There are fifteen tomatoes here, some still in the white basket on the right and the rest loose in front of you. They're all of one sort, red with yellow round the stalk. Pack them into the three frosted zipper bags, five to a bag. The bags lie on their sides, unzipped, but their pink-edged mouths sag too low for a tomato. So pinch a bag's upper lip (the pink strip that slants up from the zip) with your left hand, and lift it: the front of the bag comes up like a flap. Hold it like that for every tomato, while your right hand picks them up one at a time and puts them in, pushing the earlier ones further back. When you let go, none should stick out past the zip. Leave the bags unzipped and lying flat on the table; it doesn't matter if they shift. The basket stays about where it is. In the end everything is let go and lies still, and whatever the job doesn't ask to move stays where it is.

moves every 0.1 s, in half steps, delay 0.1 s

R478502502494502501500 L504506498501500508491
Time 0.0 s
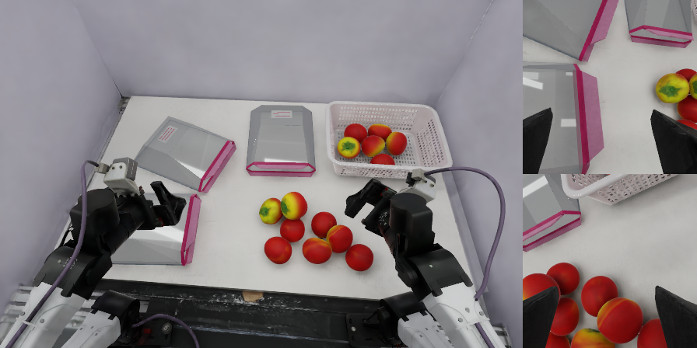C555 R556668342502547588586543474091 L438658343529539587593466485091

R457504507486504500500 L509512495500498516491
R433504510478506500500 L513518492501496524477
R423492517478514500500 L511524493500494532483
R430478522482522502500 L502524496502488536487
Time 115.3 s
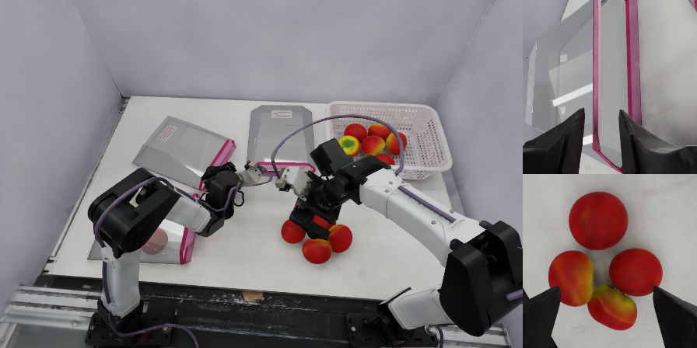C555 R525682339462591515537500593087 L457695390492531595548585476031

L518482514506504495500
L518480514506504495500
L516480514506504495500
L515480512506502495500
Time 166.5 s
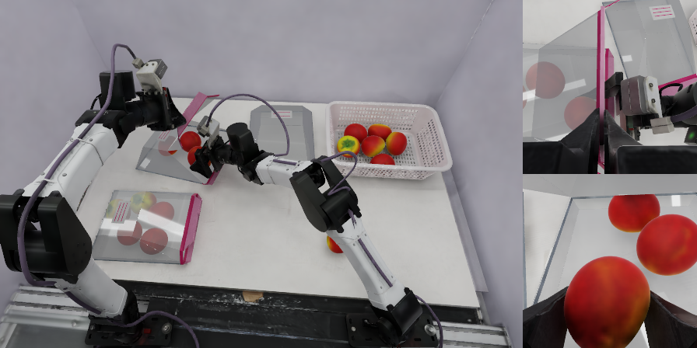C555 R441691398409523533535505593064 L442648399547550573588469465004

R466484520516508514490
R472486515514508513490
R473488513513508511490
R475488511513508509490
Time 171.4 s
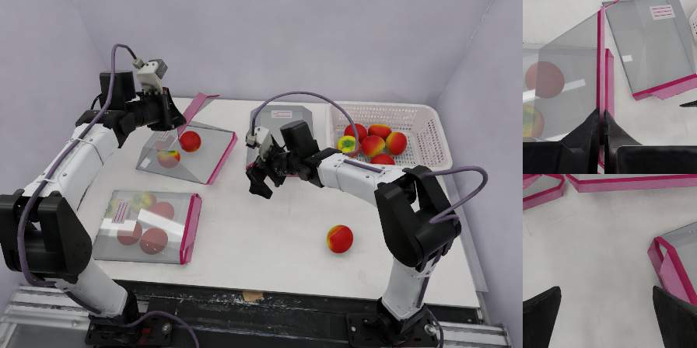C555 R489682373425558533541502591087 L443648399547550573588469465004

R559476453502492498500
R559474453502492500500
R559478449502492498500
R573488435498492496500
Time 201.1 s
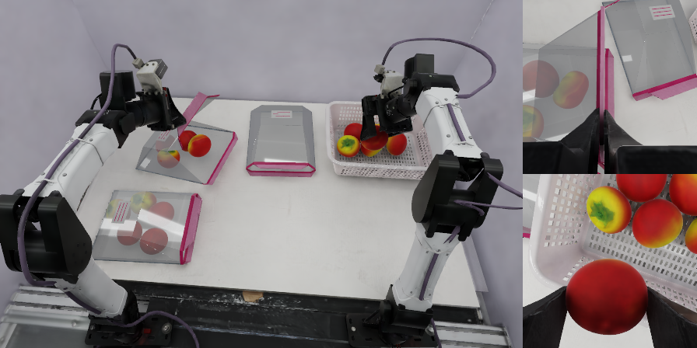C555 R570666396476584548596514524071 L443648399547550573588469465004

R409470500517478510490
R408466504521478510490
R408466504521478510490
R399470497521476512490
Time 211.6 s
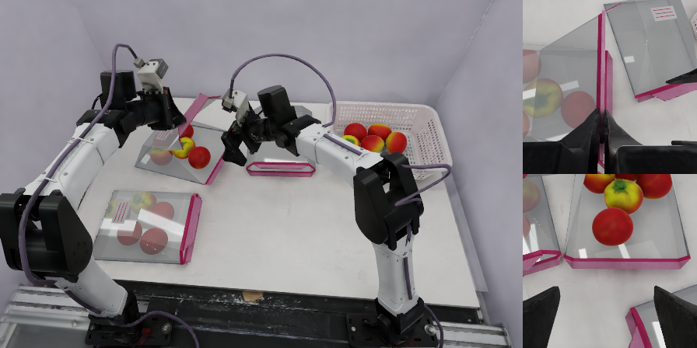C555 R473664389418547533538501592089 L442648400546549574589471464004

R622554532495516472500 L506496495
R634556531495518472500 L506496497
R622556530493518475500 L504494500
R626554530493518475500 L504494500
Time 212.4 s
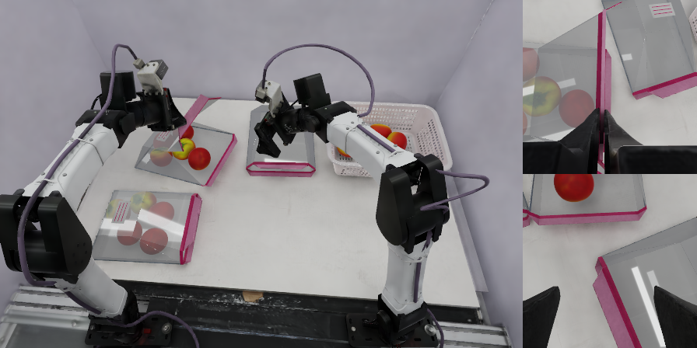C555 R497662393426556538545497589089 L443648399547550573588469464004

R622540524495514474500 L512506499504500504497
R634536527493514475500 L514512496505500507497
R618534529495514476500 L512512499505500507497
R622528528496514478500 L518518502508498513496
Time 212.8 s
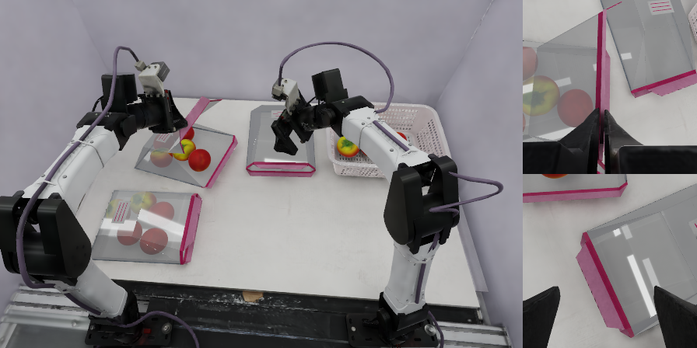C555 R509662395431560540547496588089 L444649397547551572588469464004

R620528525495514476500 L522524501512498517496
R631526523495514476500 L530532499513498523496
R617526523496514478500 L523524503512498521496
R623530522495514476500 L519522508517496524496
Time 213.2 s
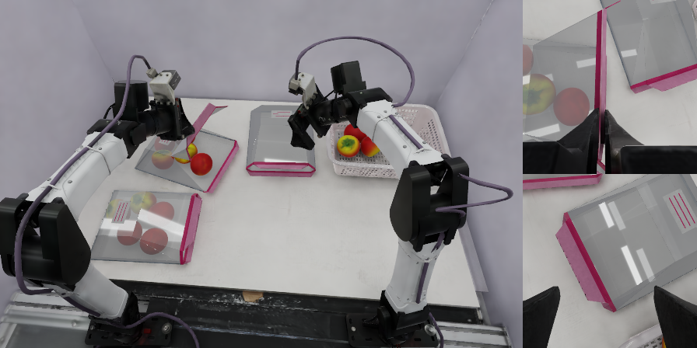C555 R520660397435563543550494586089 L449654395545553572589474463005

R623532520493512477500 L517524508520496530496
R633530521493512475500 L521530506524496536496
R619536521494512479500 L515526510520498532496
R621550518489512477500 L514530513520498534496
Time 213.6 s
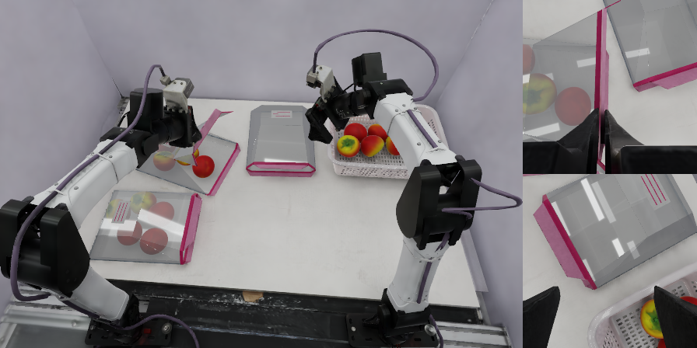C555 R532656399440565546553489584089 L453657393540553575591484463005

R620566515485512478500 L514532513520500536496
R633566517485514476500 L517538512523500542496
R621572518485514478500 L512534513520500538496
R625586518481514478500 L510536515520500538496
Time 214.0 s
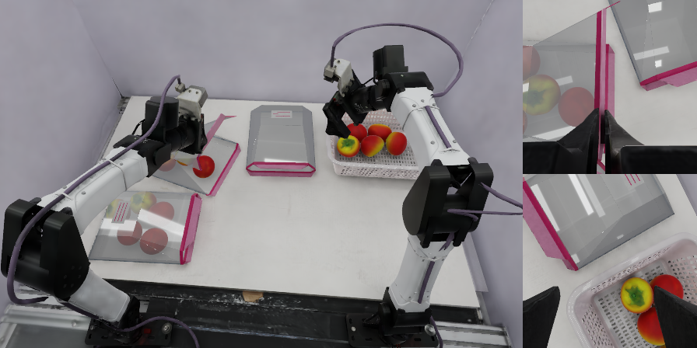C555 R542653400443566549554485583089 L456660391535553577592495462005

R625594516479512476500 L510538515521500540496
R637594521481514476500 L512542513521500544496
R621590516481514478500 L506534515518500536496
R600586509482512480500 L500528520516500530496
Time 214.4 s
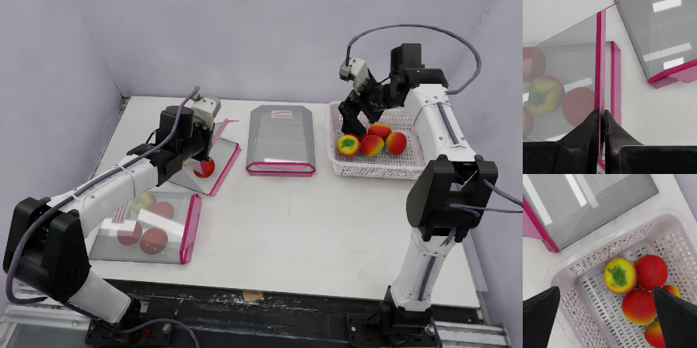C555 R553655402447568551556483581089 L459663390529553580592508462005

R599588507482510480500 L500532520516500532496
R616594511481512478500 L504542520518500538496
R608594512481512478500 L502540520516498534496
R626600510479516478500 L504546520516498538496
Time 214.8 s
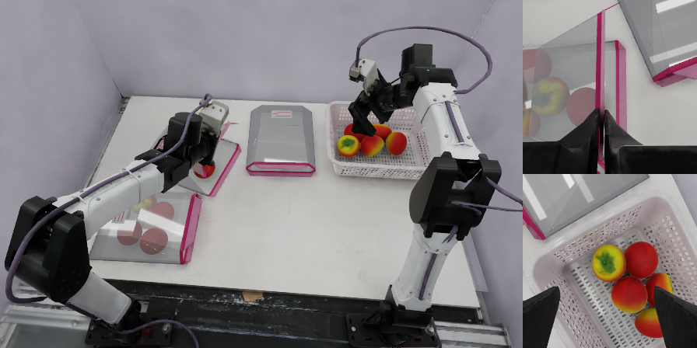C555 R562657404451570552557481580089 L460666389524551582590519462004

R607594504479514478500 L500538522514498533497
R616598507481514478500 L502546520516498538497
R630606507481514476500 L502550520517498540497
R617602505481514478500 L498544520516498536497
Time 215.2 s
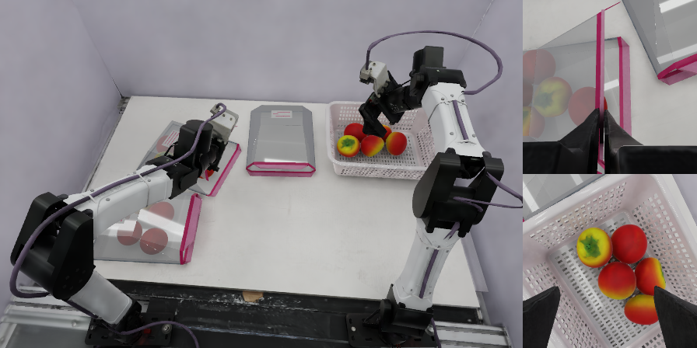C555 R570660406455572552559480578089 L462669388519550584588529463004

R625608504479514478500 L498546520516498538497
R605598500480512480500 L495540523514498533497
R615602501482512480500 L495546523516498538497
R625608498479514478500 L492550521517498540497
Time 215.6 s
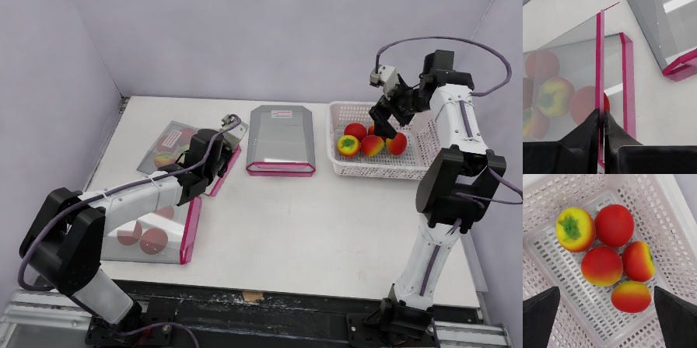C555 R578664407458574553560478577089 L463672388515548586585539464004

R612604495480514480500 L490544519514498537497
R612602495480514480500 L490542519514498535497
R604600494482512482500 L490538519514498533497
R602596496482512482500 L492544517514498537497
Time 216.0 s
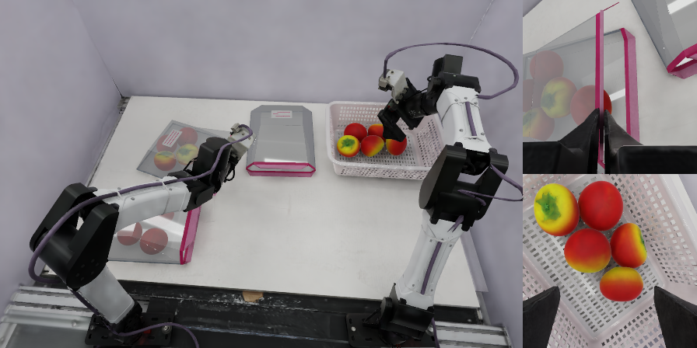C555 R586668408462576553561477576089 L464676388511546588580548465004

R604596494482512482500 L488546517516496538497
R600594495482512482500 L488544517516496538497
R592592492482512484500 L486542516514496535497
R585588488482512484500 L486536516514496531497
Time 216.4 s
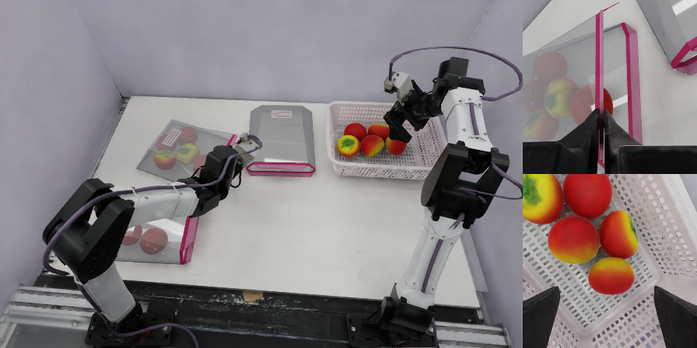C555 R592671410465577554561476575089 L465681388506542590574559467004

R579584487482512484500 L487528514511498527497
R575580487482510486500 L489528513511498527497
R571580490482510486500 L489530513511498527497
R569578488483510488500 L489532513511496529497
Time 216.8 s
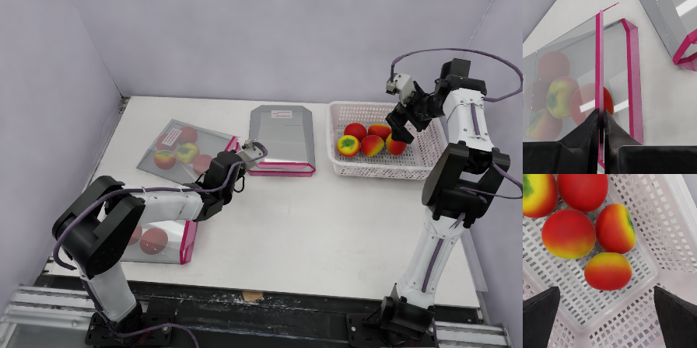C555 R594672410466577554562475575089 L465683388504540591570564468004

R567580486483510488500 L487528512511496527497
R567580484483510488500 L487522510509496523497
R567580484483510488500 L487518510506496519497
R559576485483510490500 L487514510506496517497
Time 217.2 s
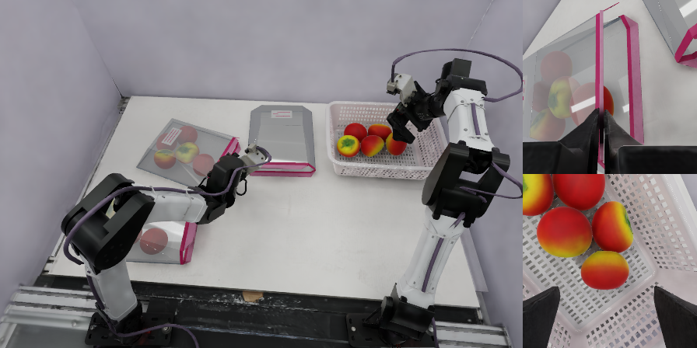C555 R595673410467577554561474575089 L465686389502538592566569470004

R541560487485508492500 L487514510506496515497
R517536492491504493500 L487514510506496515497
R500512496 L489512507506496515497
R494502499 L491508505503498512497
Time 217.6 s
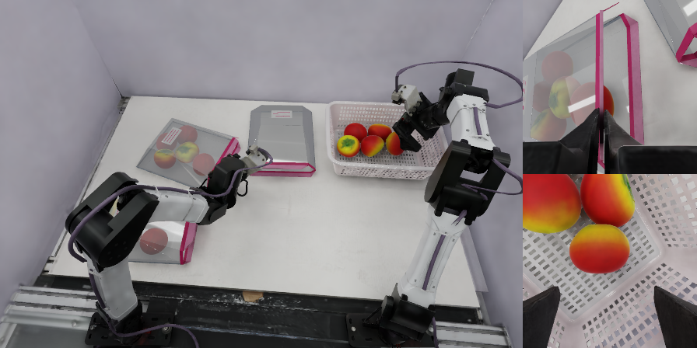C555 R604682408473582550564477573089 L465687390501537593564571471004

R492498499 L492502503503498508497
R494492499 L494498501
R494490499 L496498500
R494490499 L496496500
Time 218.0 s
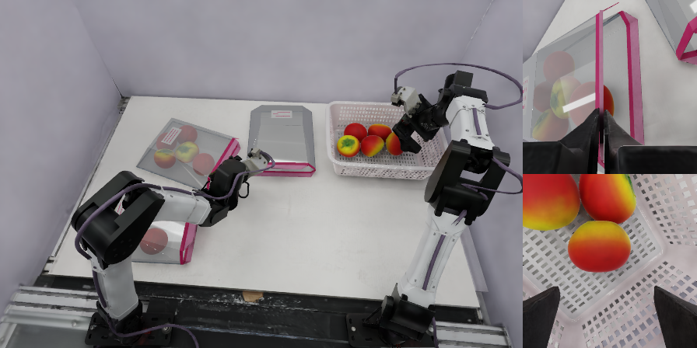C555 R604684408474583549564477573089 L464688390500536593561574472004

R496486500 L496496500
R496486500 L496496500
R496486500 L496496500
R496486500 L496496500
R496486500 L496496500
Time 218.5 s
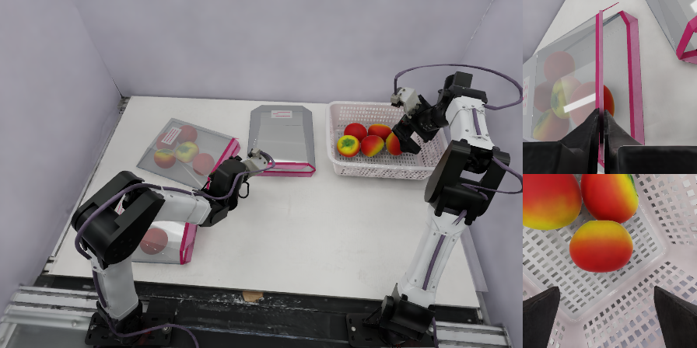C555 R604684408474583549564477573089 L464688390500536593561574472004

R496488500 L496498500
R496494500
R496498500
R496502500
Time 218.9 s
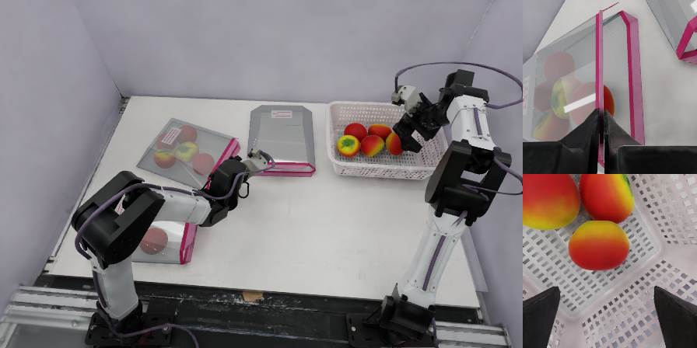C555 R604682408474583550564476573089 L464688390500536593561574472004

R496502500
R496502500
R496502500
R496502500
R496502500
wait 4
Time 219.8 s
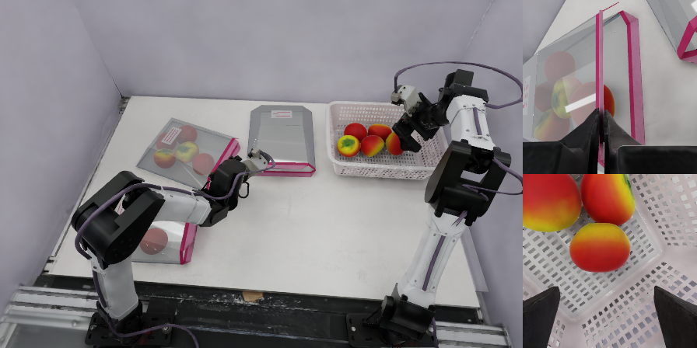C555 R604682408474583550564476573089 L464688390499536593561574472004

hold
L500498500500500498539
L500498500500500498539
L502500500500500498534
L510500499
L514500498498506498500
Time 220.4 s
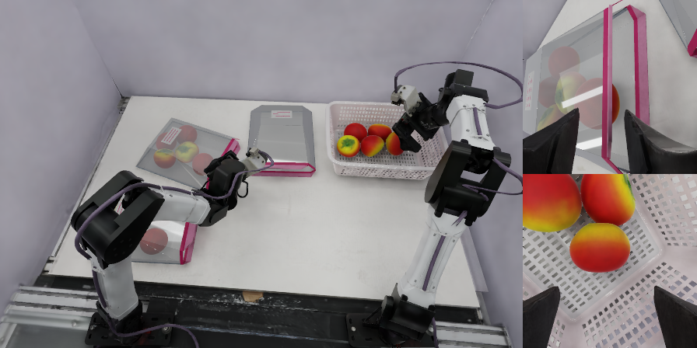C555 R604682408474583550564476573089 L462688390496535594561575474042

L514500498498506498500
L514500498498506498500
L524486485498506498500
L533472472
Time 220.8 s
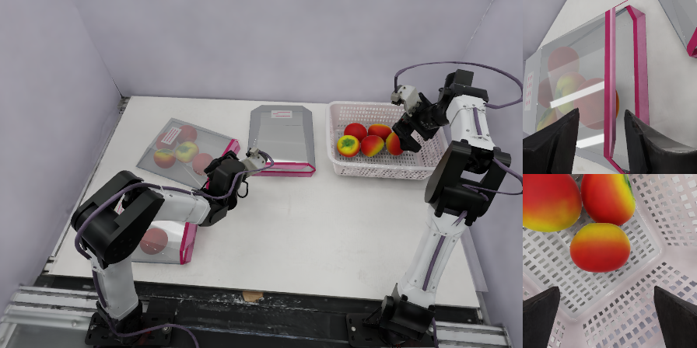C555 R604682408474583550564476573089 L462688390496535594561575474042

L548460462502518500500
L560446459508530499500
L553456470510540499500
L546476481508548503500
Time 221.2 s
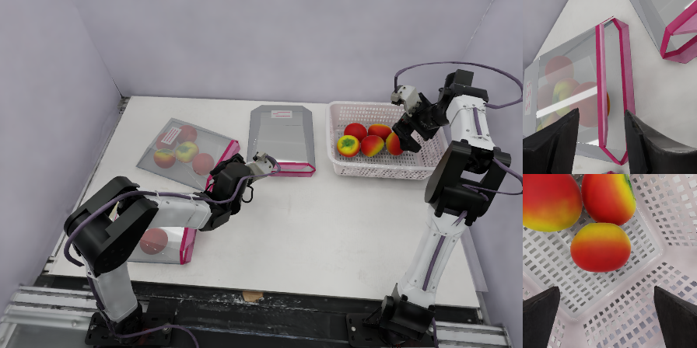C555 R604682408474583550564476573089 L468685386503536593559574469042

L547486493510556503500
L552486498512560501500
L552478500516562498500
L553468502520562496500
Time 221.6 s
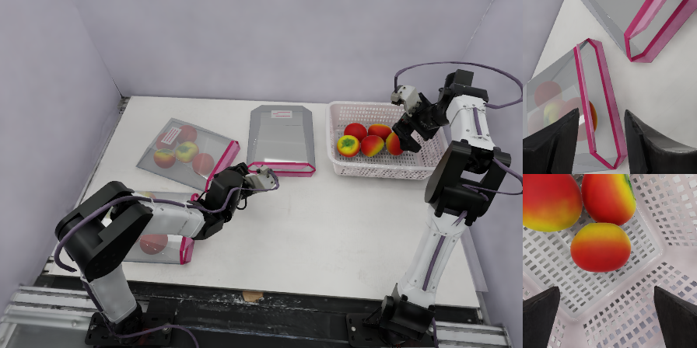C555 R604682408474583550564476573089 L474687381526538589548575454042

L557464502520564496500
L560462497521566494500
L560464497521568494500
L560468493520568496500
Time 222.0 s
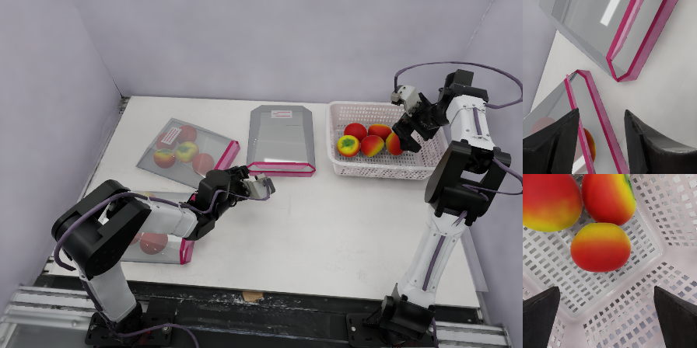C555 R604682408474583550564476573089 L479687381549535580536576446042

L559474489520568498500
L559482487518568498500
L559490487518568498500
L557498489516568500500
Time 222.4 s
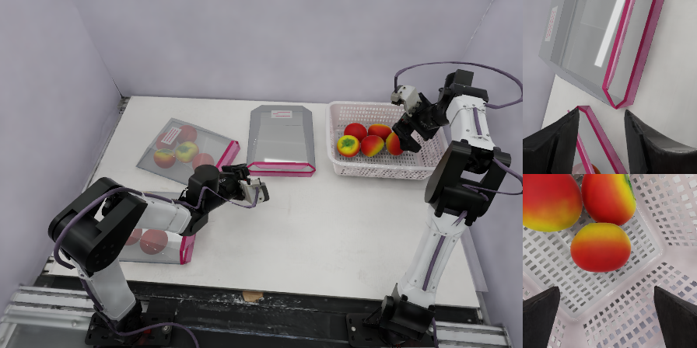C555 R604682408474583550564476573089 L484685380570530565522578441042

L554502500516566498500
L549498508518560498500
L540502512516552498500
L531504505512538499500
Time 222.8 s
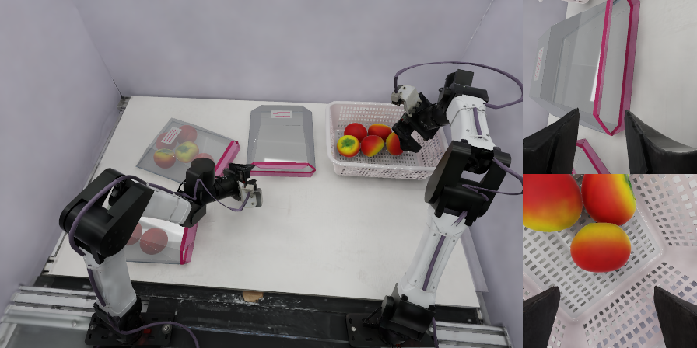C555 R604682408474583550564476573089 L489687380583528548508579439042

L524504501510530499500
L520508502508524499500
L515512508506522499500
L512516513506520499500
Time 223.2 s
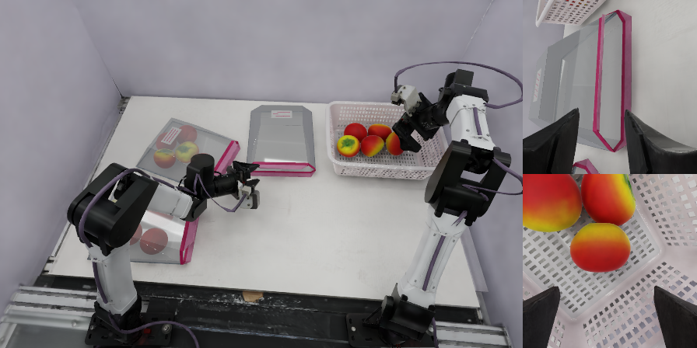C555 R604682408474583550564476573089 L492688381589526537501581442042

L510514515506518499500
L509510511506516499500
L509506507506512501500
L508502503504510502500
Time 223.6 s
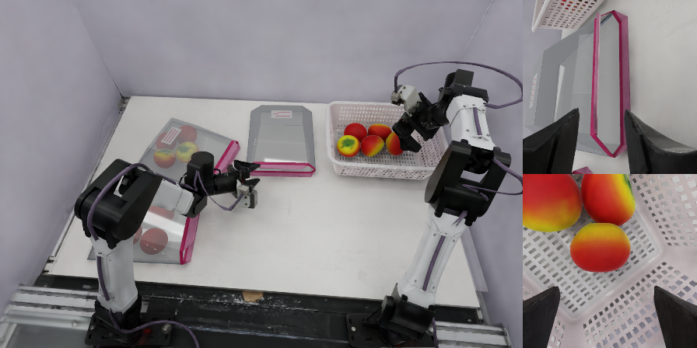C555 R604682408474583550564476573089 L492690382591525532497582443042

L508504503504508502500
L506504503502508500500
L506502503502508500500
L504504504
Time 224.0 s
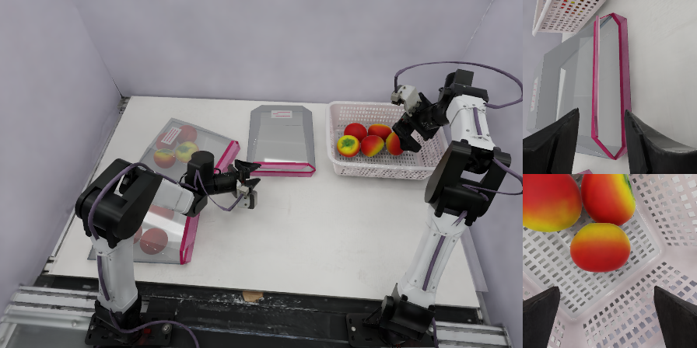C555 R604682408474583550564476573089 L493690383592525530496583444042

L502506502
L500506500
L500504498
hold
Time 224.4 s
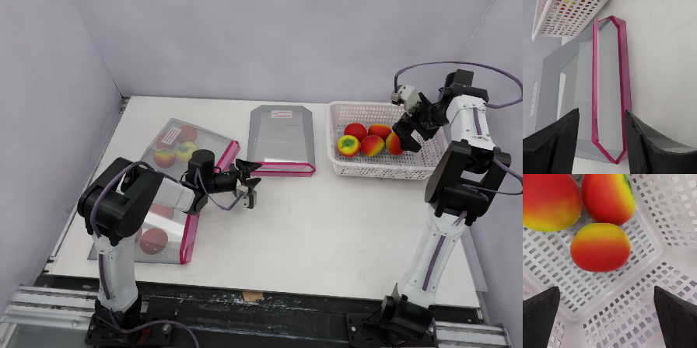C555 R604682408474583550564476573089 L493691383593525528495583444042

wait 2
R498512504
R495522509
R490544517 L506500513500494500500
R485560526 L513500527500490500500
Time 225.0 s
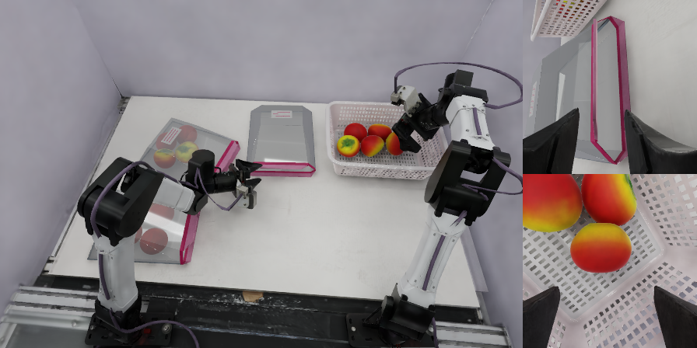C555 R604683408474583549564477573089 L493691383593525528494583444042

R482574532 L524508537500490500492
R479586531 L531516545500490500492
R485576526 L530522537498492500490
R490562521 L529522525496494500495
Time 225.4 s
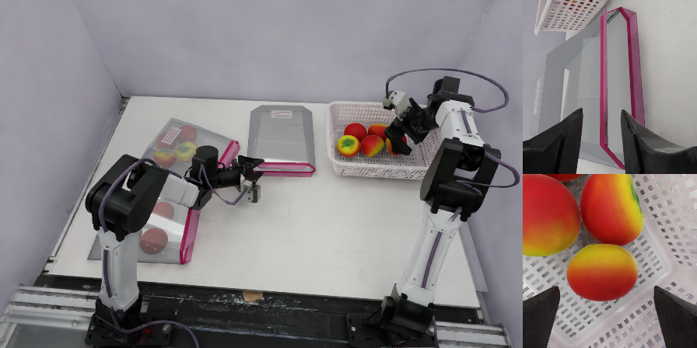C555 R601692412472583549563478574089 L495692389592524531496584445034

R498544516 L519510512496494500493
R500534514 L513504507
R501532510 L508502501498496500493
R499532506 L506500501
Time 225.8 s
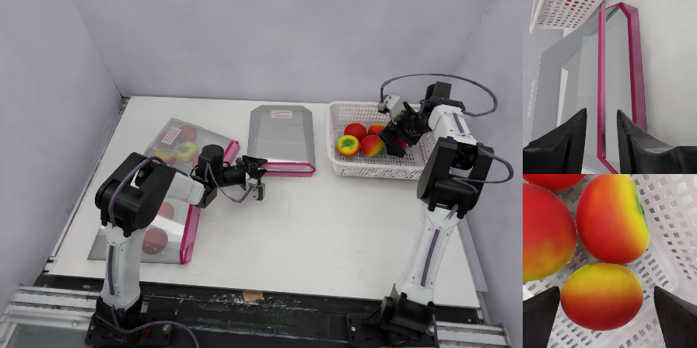C555 R600697415472582550564477574089 L497693391591525532496584445027

R498530502498502498493 L508502499498496498490
R500524500498502498493 L508502499498496498492
R500520498498502496460 L508500499498498498478
R502516498498500496460 L504498500500498498483
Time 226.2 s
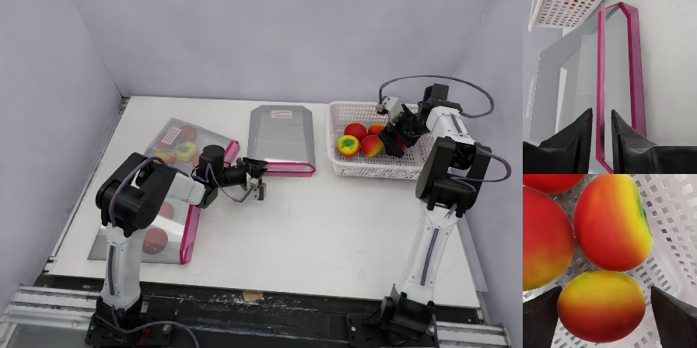C555 R599699416472582550564477574078 L498694391591525532497583444014

R502514498500500496462 L500496502500498500490
R502514498500500496466
R500514498500500496467 L499488490492498499500
R500510496498500496467 L500476480482500500500
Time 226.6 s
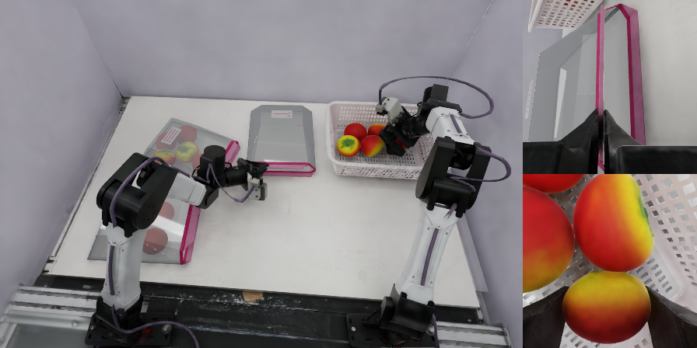C555 R599700416472582550564477573069 L498694391591525533497583444004

R500484496 L498456462468500500497
R499460494 L496436444452500501497
R499430492 L495430436446500502497
R499402492498502500490 L497432438448502502497
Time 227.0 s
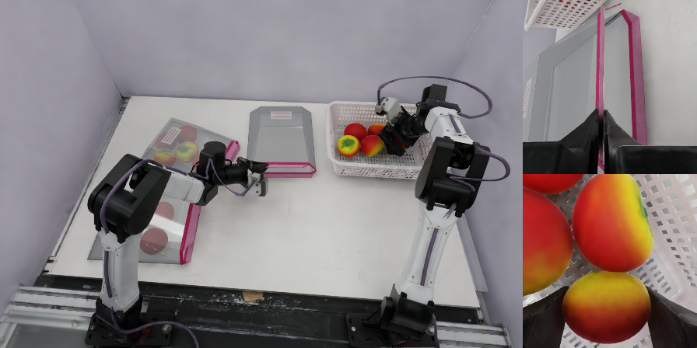C555 R599699416473583549564477574069 L498689388591529531498576435004

R500382496 L497438442452502499497
R499404494 L499456456464504500497
R492404487503506506490 L499456454464504500497
R486406481501510510490 L499452454464506498497
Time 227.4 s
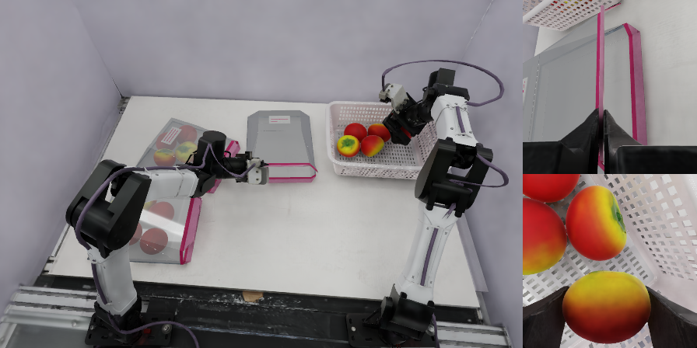C555 R600687417475582551564475573069 L498683383590535527499562422004

R482388480503514512490 L498444448458506499497
R485384490509512509490 L499452452466508498497
R481378492515514508490 L500444446458508499497
R478378484515516510490 L499436440449508498497
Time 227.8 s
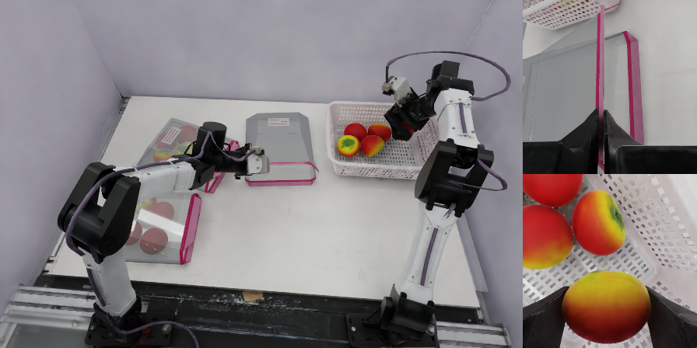C555 R599682416474583550568478570069 L498678381589539523500552414004

R480386486515512508490 L499426436439510497497
R485402488513508507490 L496422428433510498497
R489428489511504505490 L494420428429510496497
R491446491507502505490 L494420428427510496497
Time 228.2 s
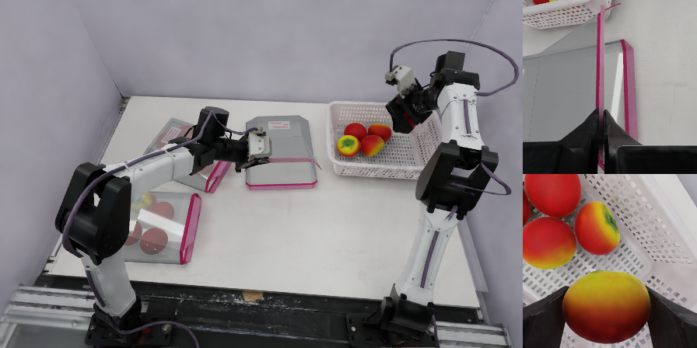C555 R597673415475580555572478565069 L499671379589543517501534406004

R493448491506502503490 L493424434425510494497
R493448491508500503490 L494430444425512494497
R493448495508500503490 L493442458431510494497
R496450498510498501490 L492454463437510495497
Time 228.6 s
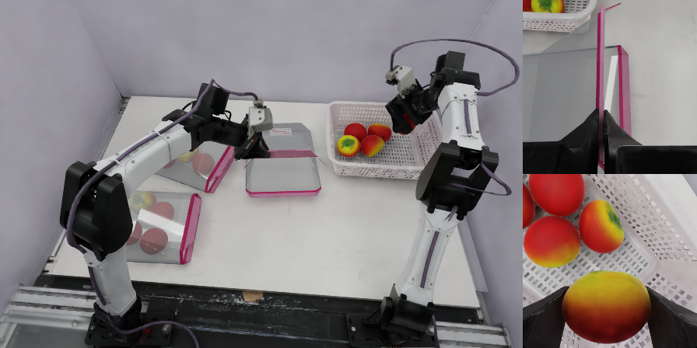C555 R597672414475580554574480564069 L500658376589546504502505400004

R496462500508498501490 L491460457443510494497
R498482502 L491464455449510496497
L491472453457510495497
R502510502 L491474457463510494497
